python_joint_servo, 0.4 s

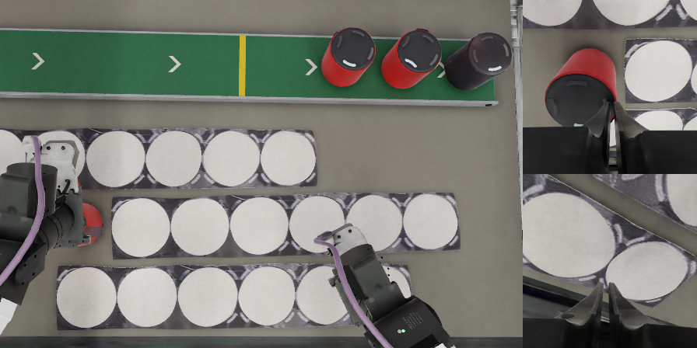R joints 30 73 42 -49 2 2, 167 -214 56, 15 6 -99, 45 -89 1, 7. L joints -9 85 66 -50 -4 -10, 300 265 117, 34 1 -94, 2 -100 0, 5. Camera 303 -12 878, 10 -3 -99, 1 -100 3
right.servo_j([0.515, 1.269, 0.734, -0.863, 0.038, 0.043])
right.gripper.move(0.007)
left.servo_j([-0.163, 1.486, 1.147, -0.874, -0.073, -0.167])
left.gripper.move(0.005)

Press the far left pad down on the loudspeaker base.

right.servo_j([0.673, 1.256, 0.861, -0.900, 0.071, 0.162])
right.gripper.move(0.083)
left.servo_j([-0.162, 1.489, 1.139, -0.876, -0.068, -0.167])
left.gripper.move(0.004)
